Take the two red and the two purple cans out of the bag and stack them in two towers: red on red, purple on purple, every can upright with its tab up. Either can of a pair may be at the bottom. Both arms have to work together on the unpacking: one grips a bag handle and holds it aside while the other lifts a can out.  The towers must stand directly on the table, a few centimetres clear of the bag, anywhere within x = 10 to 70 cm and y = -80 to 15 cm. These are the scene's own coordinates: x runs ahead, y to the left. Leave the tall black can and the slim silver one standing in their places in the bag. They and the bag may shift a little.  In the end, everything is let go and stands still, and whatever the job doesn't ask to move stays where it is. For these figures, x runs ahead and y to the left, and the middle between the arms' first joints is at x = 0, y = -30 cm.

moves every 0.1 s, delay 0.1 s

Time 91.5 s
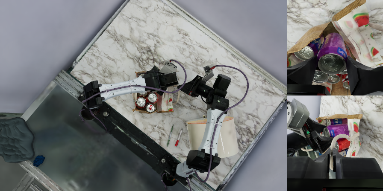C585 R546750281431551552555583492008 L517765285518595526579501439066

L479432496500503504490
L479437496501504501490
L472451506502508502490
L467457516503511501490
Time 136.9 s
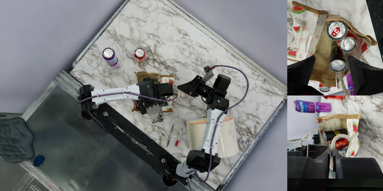C585 R546750281431551552555583492008 L508758263510595469407498464080

hold
hold
hold
hold
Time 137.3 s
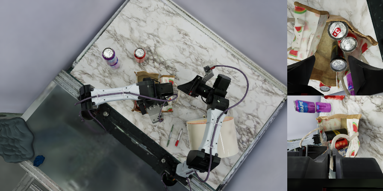C585 R546750281431551552555583492008 L509758263511595469407499463080

hold
L500511500501499499500
L502520499501497497500
L490525494501497498500
L479526491
L475520490
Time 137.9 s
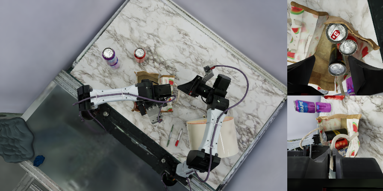C585 R546750281431551552555583492008 L507762262512594469408500462080

L475516491
L484519495
L491525498
L497523501
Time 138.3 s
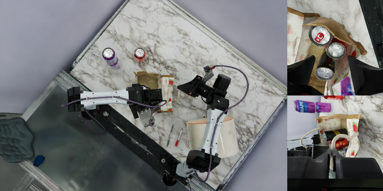C585 R546750281431551552555583492008 L500765258515594469408502461080

L499524503
L498522503
L497524503502500502500
L496520503501500503500
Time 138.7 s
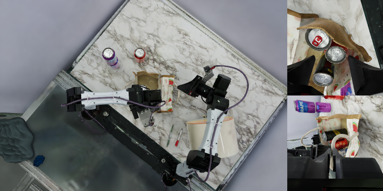C585 R546750281431551552555583492008 L500769258515594469408502461080

L495518503501500503500
L494517503501500504500
L492520503501500505500
L491521503501500505500
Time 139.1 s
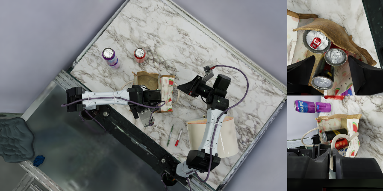C585 R546750281431551552555583492008 L500771258516594469408502461080

L491521503501500505500
L492518503501501505500
L493515503501500504500
L494514503501500504500
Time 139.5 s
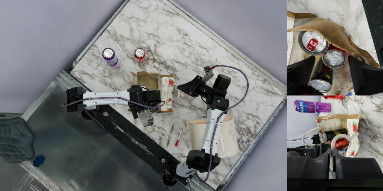C585 R546750281431551552555583492008 L499773258515594469408502461080

L494514503501500504500
L493514503501500504470
L494512503501501504470
L496509502501501503478
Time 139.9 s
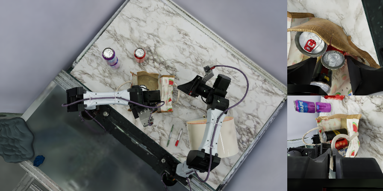C585 R546750281431551552555583492008 L499775258514594469408501461069

L497508502501501502486
L497508502501501502486
L497508502501501503486
L497508502501501503490
L497507502
L497507502
L497507502
L497507502
L497507502
L497507502
L497507502
L489496501501501506490
L481485500501501509490
L479465500501500509490
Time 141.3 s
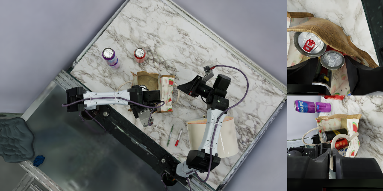C585 R546750281431551552555583492008 L498775258513594469408500461066

L478446500501500510490
L487426500501498504490
L497418500500496499490
L496421500500490493490
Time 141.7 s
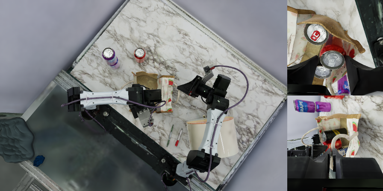C585 R546750280431551551555583491008 L497761259511595470408498461066

L491427500499484489490
L482434501498479488490
L480431502497476485490
L490433513498474483490
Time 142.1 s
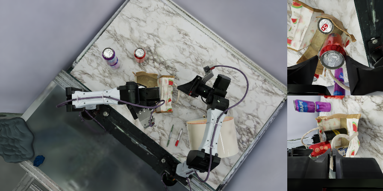C585 R546750280431551551555583491008 L497744259520594472413503450066

L501441525498472484490
L510460537499473489490
L517476543500476493490
L521486544501479495490
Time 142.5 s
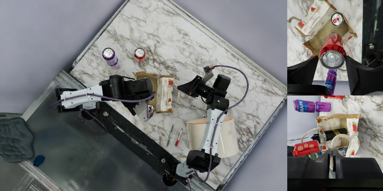C585 R546750280431551551555583491008 L496730266537590478430512430066

L518489546501481495490
L513486548502481493490
L509481548503482492490
L507480549503482491490
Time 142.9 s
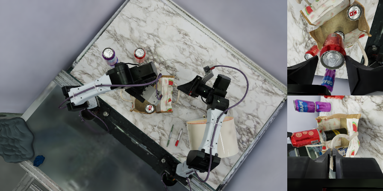C585 R546750280431551551555583491008 L499732280537592485445508417066

L506481549503482492490
L502484549503481493490
L500484549503481493490
L498483548504482493490
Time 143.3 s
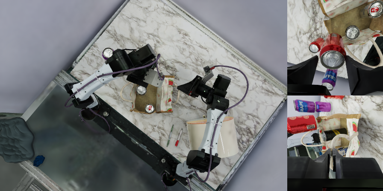C585 R546750280431551551555583491008 L499731295540591492461509408066

L498482549504482493490
L500482535504487493490
L498484535504487493490
L495485537504485493490
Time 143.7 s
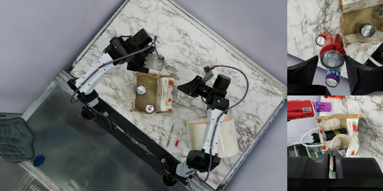C585 R546750280431551551555583491008 L498732308541591499477509403066

L494483544505483492490
L494490549504479493490
L498497544503480495490
L502500537503482496490
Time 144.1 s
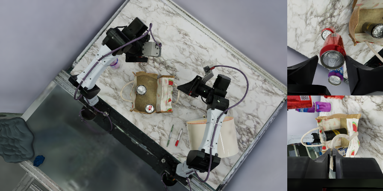C585 R546750280431551551555583491008 L494733319540591505493508401066

L506501528502486497490
L507500522502489497490
L507498518503492497490
L507495515503493497490
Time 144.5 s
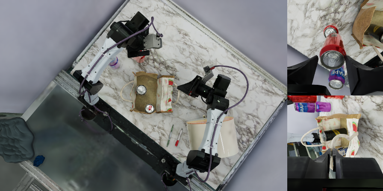C585 R546750280431551551555583491008 L494740325535594505505503400066

L506493514504494496490
L505490513504495496490
L506489513505496496490
L506490513504497496490
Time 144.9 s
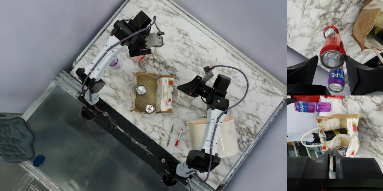C585 R546750280431551551555583491008 L495743326533594503508501400066

L506491512504498497490
L506491512503498497490
L504488509504498497490
L502485507504498496490
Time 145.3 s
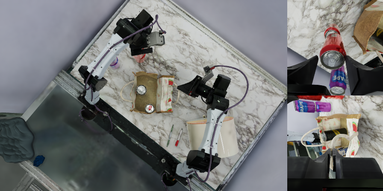C585 R546750280431551551555583491008 L496745328531595502508500400066

L500484505504498496490
L500483505505498496490
L500483505505498496490
L500483505505498496490
L500484505504498496490
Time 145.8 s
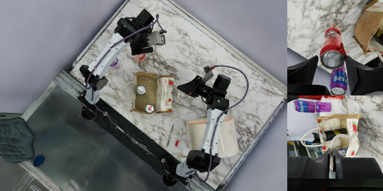C585 R546750280431551551555583491008 L497745329532595503509500400066

L500488503503498497490
L499493501
L499497499
L500498498
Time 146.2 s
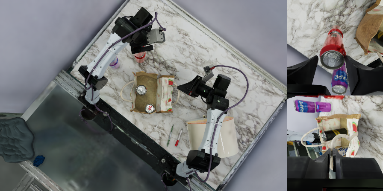C585 R546750280431551552555583491008 L497742330534594506511502401066

L500498499
L500498499
L500498499
L500498499
L500498499
L500498499
L500498499
L500498499
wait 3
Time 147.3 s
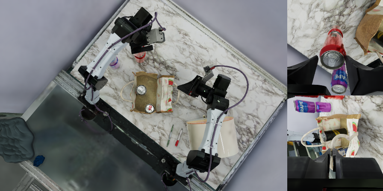C585 R546750281431551552555583492008 L497741330534594506511503401066

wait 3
L502506500499501501490
L504509499498501502490
L505512499498502502490
L505512500497501503490
L505515501497501503490
L506516502497501503490
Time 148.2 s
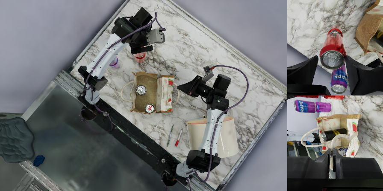C585 R546750281431551552555583492008 L497742330534594506511503401066

L505516503496501503490
L505519504496501504490
L506521504495501504490
L506521504495501504490
L505520504496501504490
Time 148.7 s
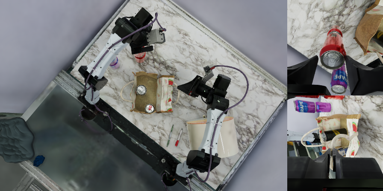C585 R546750281431551552555583492008 L497742330534594506510502401066

L505517503496501503490
L505515503497501503490
L505515503497501503490
L504515503497501503490
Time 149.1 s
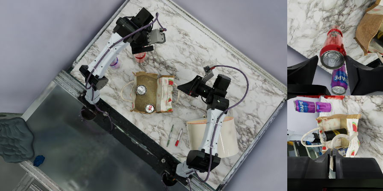C585 R546750281431551552555583492008 L497743330533594505510501401066

L504513502497501503490
L503509501
L502503500
L501502500
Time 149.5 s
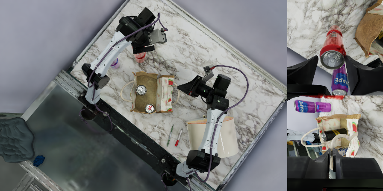C585 R546750281431551552555583492008 L498746331531595503510500401066

L501502500
L501502500
L501502500
L501502500
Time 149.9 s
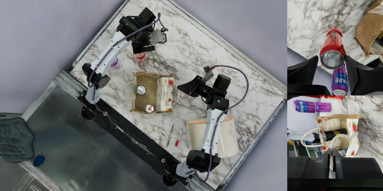C585 R546750281431551552555583492008 L498746331530595503510500401066

L500502500
L500502500
L500502500
L500502500
L500502500
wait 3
R500500500499500500520 L501502500500500499517
R500500500500500500520 L501502501500500499517
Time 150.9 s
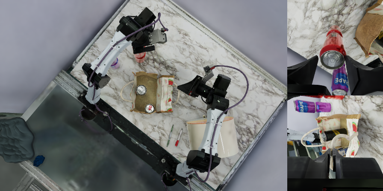C585 R546750281431551552555583492008 L498746331530595503510500401066

R508495495499500500526 L502494501502500497516
R516489489499500500510 L501485500505500494500
R525475483499500501512 L499470498508500491500
R533461479499501501507 L497455496511500488500
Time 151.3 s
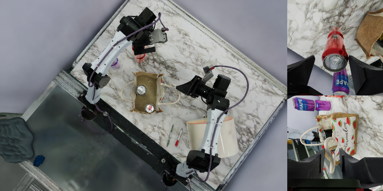C585 R546749279431551550556583493035 L499747332531595503510500400082

R531457480499501502505 L488440487512500487500
R522461480497500503500 L480432478512500487500
R508477483495499505500 L480440478511500489500
R501491486494499506500 L481454480508500492500
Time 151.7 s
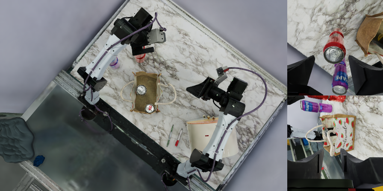C585 R556736276433551554559581496041 L498738330539592510510507401082

R498499489494500506500 L484470484505500495500
R500500493495500505500 L487481487502500498500
R500500495496501504500 L487485487
R501499496497501504500 L486485487501500498500
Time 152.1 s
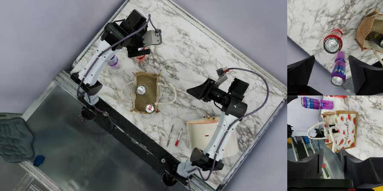C585 R555735274432552551558582494041 L495730327543589514510511401082

R501498498498501503500 L488484488502500498500
R501498499499501503500 L489484490502500497500
R502499499 L490485491502500497500
R502499500 L490487491502500498500
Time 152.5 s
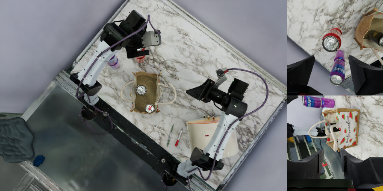C585 R555735273430551550555583493041 L495730326543589514509511401082

L490487492
L490487492
L491488493502499498500
L494492495
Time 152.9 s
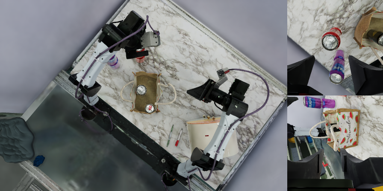C585 R555735273430550551555583492041 L493728325544589515509512401082

L497498498
L500503501
L502506502
L502505502
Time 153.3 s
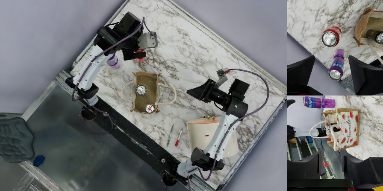C585 R555735273430550551554584492041 L492725323545588516510513401082

L502505502
L502505502
L502504502
L502504502
L502503502
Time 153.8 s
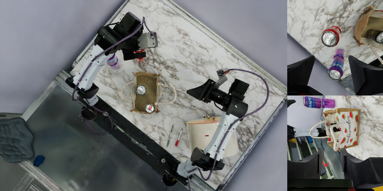C585 R555735273430550551554584492041 L492726323545588516510513401082

L501501502
hold
hold
hold
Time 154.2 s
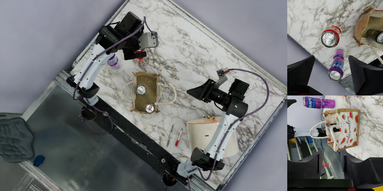C585 R556735273430550551554584492041 L492727323544589515510512401082

hold
hold
hold
hold
